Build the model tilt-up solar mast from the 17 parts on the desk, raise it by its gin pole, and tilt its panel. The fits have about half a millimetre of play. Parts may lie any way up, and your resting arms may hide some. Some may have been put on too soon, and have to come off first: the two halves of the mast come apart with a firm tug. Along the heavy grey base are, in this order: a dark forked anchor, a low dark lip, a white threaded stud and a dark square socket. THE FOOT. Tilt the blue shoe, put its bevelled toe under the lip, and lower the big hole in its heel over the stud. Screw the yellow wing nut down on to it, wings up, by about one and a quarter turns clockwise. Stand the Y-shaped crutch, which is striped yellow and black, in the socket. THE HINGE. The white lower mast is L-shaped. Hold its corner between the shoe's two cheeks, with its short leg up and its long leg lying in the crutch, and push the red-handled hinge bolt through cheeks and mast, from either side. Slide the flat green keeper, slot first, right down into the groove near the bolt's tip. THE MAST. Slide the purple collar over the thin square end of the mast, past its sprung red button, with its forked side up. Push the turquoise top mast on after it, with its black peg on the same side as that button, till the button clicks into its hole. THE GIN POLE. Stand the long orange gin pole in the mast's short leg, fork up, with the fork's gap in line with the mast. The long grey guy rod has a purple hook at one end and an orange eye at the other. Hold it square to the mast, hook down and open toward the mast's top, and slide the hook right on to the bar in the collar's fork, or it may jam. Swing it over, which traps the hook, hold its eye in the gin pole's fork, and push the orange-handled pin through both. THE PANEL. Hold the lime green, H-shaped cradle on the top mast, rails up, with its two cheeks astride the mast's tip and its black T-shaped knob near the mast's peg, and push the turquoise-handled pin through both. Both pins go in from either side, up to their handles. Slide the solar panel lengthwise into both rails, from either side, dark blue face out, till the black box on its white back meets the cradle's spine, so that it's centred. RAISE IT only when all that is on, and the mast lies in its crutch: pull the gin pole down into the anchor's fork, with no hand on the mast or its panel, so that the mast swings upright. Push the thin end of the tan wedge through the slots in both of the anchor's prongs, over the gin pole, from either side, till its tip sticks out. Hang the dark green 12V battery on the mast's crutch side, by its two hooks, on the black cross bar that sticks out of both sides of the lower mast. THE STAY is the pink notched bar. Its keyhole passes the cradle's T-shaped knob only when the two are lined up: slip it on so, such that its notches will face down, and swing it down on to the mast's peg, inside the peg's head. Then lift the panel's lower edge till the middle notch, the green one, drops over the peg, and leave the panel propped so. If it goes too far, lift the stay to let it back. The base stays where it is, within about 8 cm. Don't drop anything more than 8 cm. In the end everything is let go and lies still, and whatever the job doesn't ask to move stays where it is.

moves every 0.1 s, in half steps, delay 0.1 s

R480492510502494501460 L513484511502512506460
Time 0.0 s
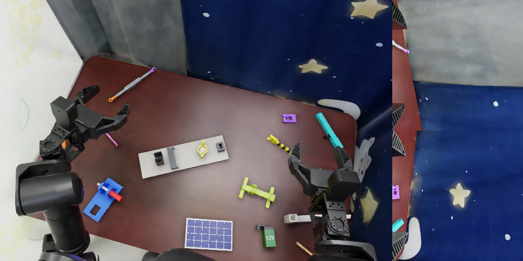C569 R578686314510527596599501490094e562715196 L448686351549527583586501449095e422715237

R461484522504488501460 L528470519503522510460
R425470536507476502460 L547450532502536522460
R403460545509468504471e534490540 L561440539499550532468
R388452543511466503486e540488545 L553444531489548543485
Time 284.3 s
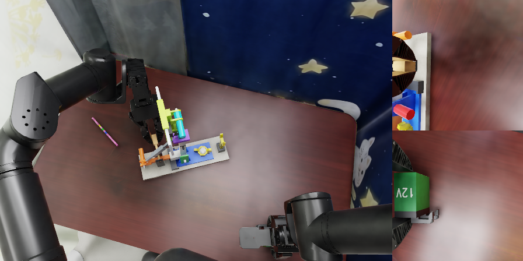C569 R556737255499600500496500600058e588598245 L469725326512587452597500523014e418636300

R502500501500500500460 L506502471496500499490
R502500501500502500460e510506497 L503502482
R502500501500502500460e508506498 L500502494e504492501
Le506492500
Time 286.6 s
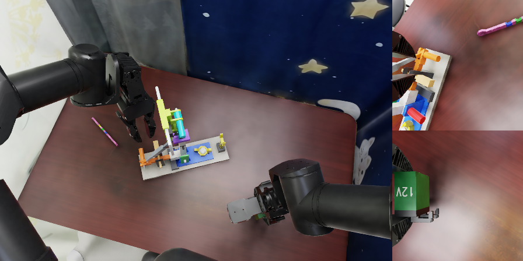C569 R547725278500600499468501595054e581593246 L462709324506593463584515551023e410612290

R456528600500468500490e492566559 L427506494540470536500
R459542583499468502490 L435522492543478533500
R476548540498482501490 L442536488542490531500e511466480
R493546512 L449542488542496531500e525486499
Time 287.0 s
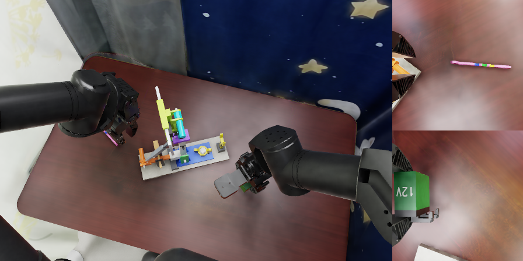C569 R539731297500600499448501585054e578604256 L447712325486599493567514573023e411597281

R499534498e524542510 L464548490541504528500
R501522498e532538503 L467550495541510528500
R493510496 L468552503537514527500
R494502495 L468552511533518528500
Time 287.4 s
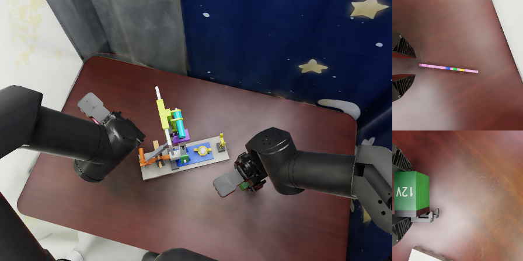C569 R539737298501600499447501585054e580611259 L439721327467591527567502574023e421598285

L475540514523514522500
Re520516496 L482530509513510517500
Re520516496 L492514509507506508500
R494500495 L500506500
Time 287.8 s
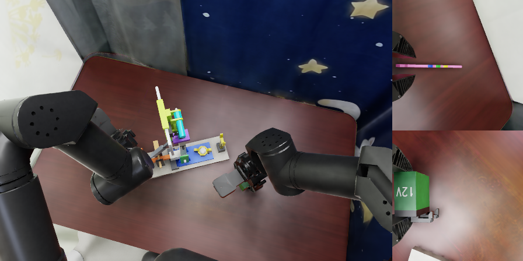C569 R539737298501600499447501585054e582613259 L434727330458579544573501568023e432607294

hold
hold
hold
hold
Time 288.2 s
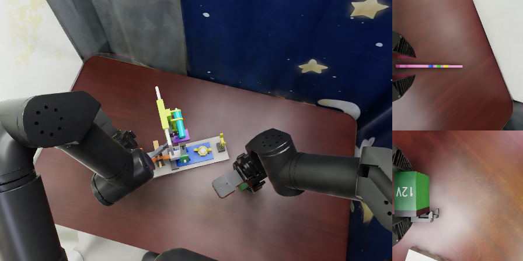C569 R539737298500600499447501585054e582613259 L434728330458579545574501568023e432608294

hold
hold
hold
hold
R500500500500500500514 L490516509
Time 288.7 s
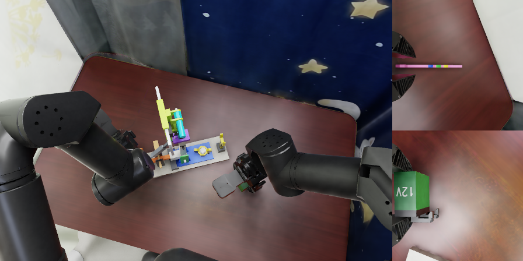C569 R539737298500600499447501585054e583614258 L434728330458579544574501568023e432608295

R500500500500500500510 L482532518
R498502499495500510507 L475544520
R495504497489500520500e542532488 L473548520
R501504502483502528500e552546485 L477536515
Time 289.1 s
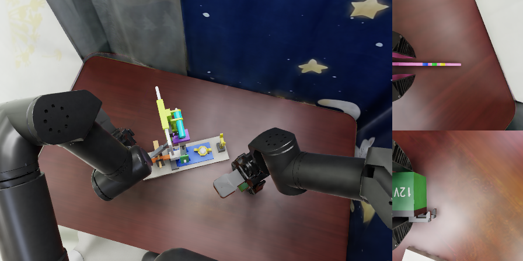C569 R538737297495600496446501584062e585616258 L431734334459579545574501567023e432612296

R496506499478502533500 L484524509
R497506503479504535500 L493512504499498498477
R496506501478504538500 L496506499499498498477
R497506503478504538500 L498502499500500500485
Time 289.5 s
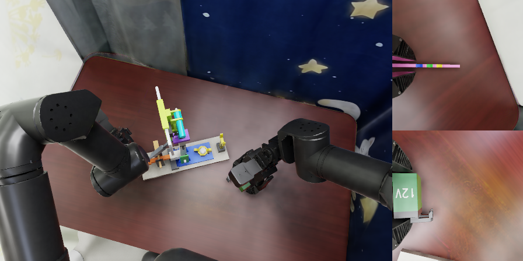C569 R536737296471594480446501584062e594627255 L429738336458579544573501568010e431615298

R497508503477502536500
R499508504483502528500 Le486508502
R502508506489504518500 Le484508501
R499502504495502510460 L498504494
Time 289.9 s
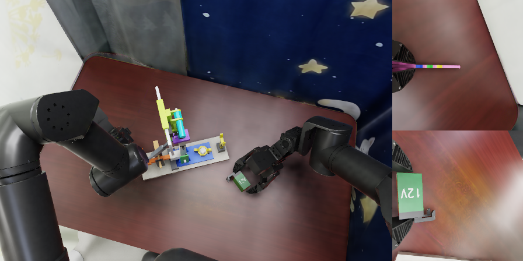C569 R536738296451581467446501584062e597641255 L428738337458579545574500568005e430616298

R499502504499500502460
R499500502500500500460
R498500501500500500460
R498500501500500500460
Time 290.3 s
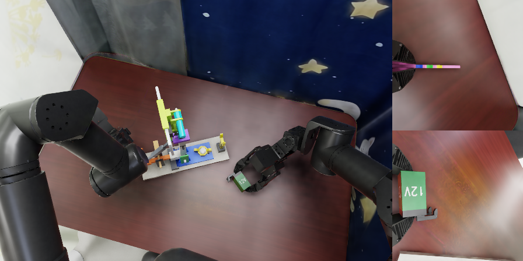C569 R536739296449579466447501585054e596643255 L428738336458579545573501568005e430616298

hold
hold
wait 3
R490482503499506498490 L502478499497496497497
R481466507497510497490 L504456501496492495497
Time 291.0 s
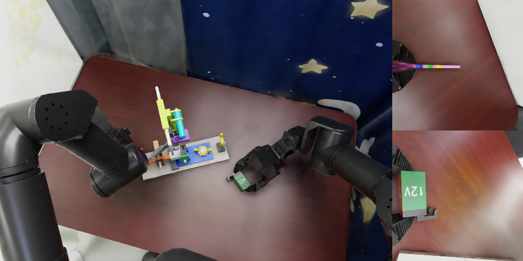C569 R535738296449579467448502585054e596642255 L428738336458580544573501568005e428615297

R459452510499520490490 L513412511493472483496
R439450511501532481490 L523384514486456473496
R434442496514526475490 L542370536488448466496
R440444486525520470490 L545378535486444465496
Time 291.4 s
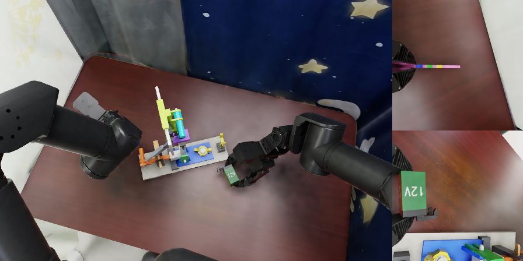C569 R526730299452585478466505594054e595629255 L431722334461589523555502584005e420603289

R450442477538512466490 L554396536485442463496
R455446473548506465490 L558412535485442463496
R466458475554498472490 L562434534483442463496
R474468481559490475490 L563450532481442464496
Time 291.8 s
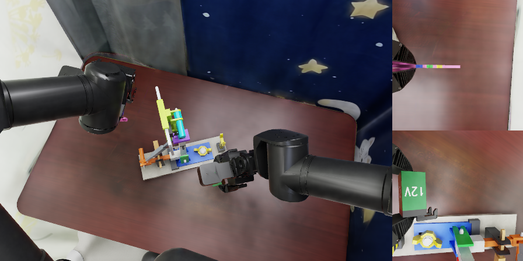C569 R516720297472595511476482595054e588608253 L443703338482598496516507598005e413600284

R482484497559484489490 L563466530481442464496
R484492511561476501490 L565476531481440464496
R496504528556476515490 L565490529477440465497
R492506538551472525490 L565498531477442465497
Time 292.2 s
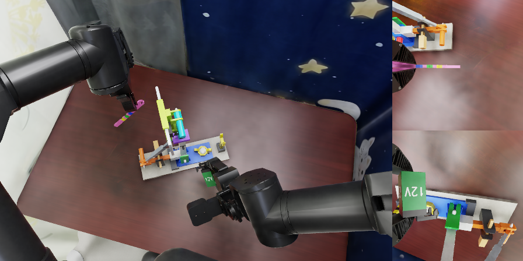C569 R512715301472581551464441573054e583605253 L457697342515597479477524594005e416606290

R497504547545476535490 L567508529478442467497
R496500551543476540490 L565514529478442467497
R496492559543478540490 L562520528477442465497
R493484560543480542490 L556524528477440465497
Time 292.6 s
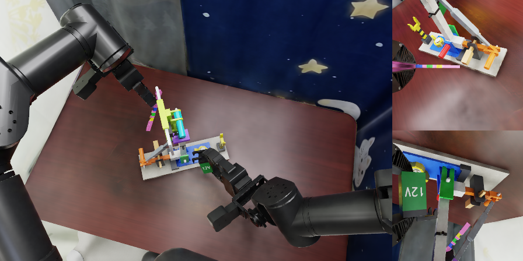C569 R508712311441546566473411538054e593618253 L473699347549584477451549572005e418617295

R488478558541482540490 L549528525478442467497
R488478553537482535490 L548528522478446467497
R488480539528488525490 L543530519478446467497
R491486528519492515490 L539532518478446467497
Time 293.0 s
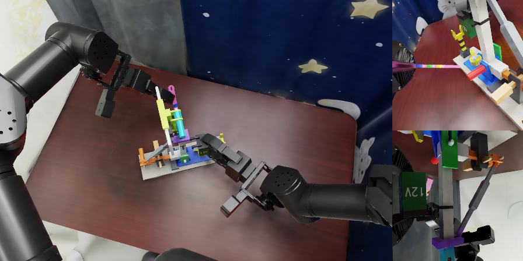C569 R505707322424507564497400507054e595633256 L485704352576564492443572539005e411630296

R493492512509494508490 L530532510477450469497
R500498506 L526528505479452471497
L519520501486466479497
L513514494490480486497
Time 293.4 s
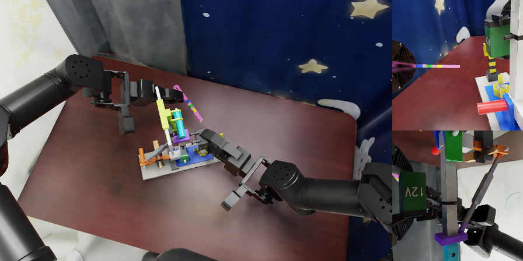C569 R504706324422500562502400502054e594637257 L491710356587546514452588507005e399640291

L508500500496492493496
hold
hold
hold
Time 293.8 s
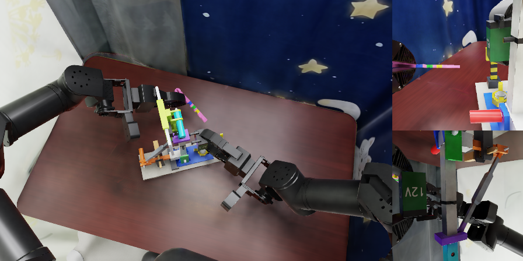C569 R504705324422499562502400502054e594637257 L493711355588543518456590501005e396642290

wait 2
R491502496
R483504492
R483506492
R489504497
R496502499
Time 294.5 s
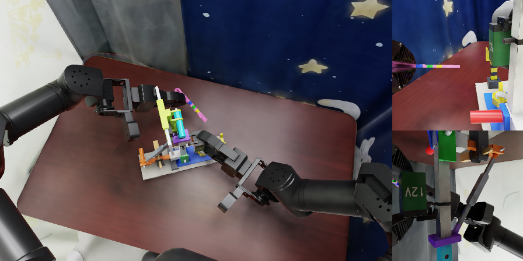C569 R501706323422499562502400501054e593638258 L493710355588543518456590501005e396642290

hold
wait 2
R498502499
R496502499
R493500498
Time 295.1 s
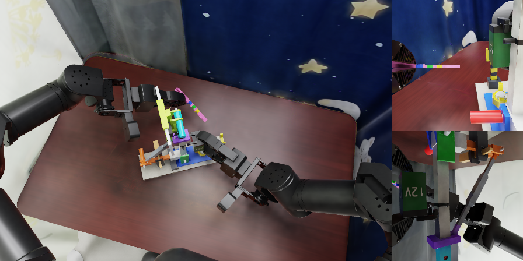C569 R501706323422499562502400501054e593638258 L493710355588543518456590501005e396642290

R493500498
R495500497
R496500499
R491500498
